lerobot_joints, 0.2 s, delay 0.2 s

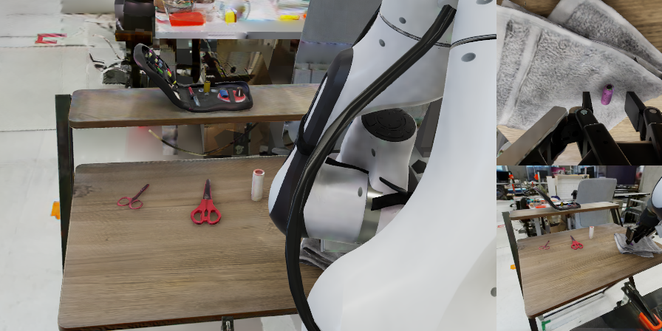R joints -13 32 8 -143 4 201 -11, 549 -52 41, 44 -1 -90, 3 100 0, 39. Camera -254 204 704, 83 -10 -54, -9 -99 5
{"j1.pos": -13.4, "j2.pos": 31.8, "j3.pos": 7.8, "j4.pos": -142.9, "j5.pos": 4.4, "j6.pos": 201.1, "j7.pos": -10.5, "grip.pos": 44}

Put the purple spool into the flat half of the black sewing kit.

{"j1.pos": -13.1, "j2.pos": 32.3, "j3.pos": 7.7, "j4.pos": -142.6, "j5.pos": 4.8, "j6.pos": 200.9, "j7.pos": -10.2, "grip.pos": 0}
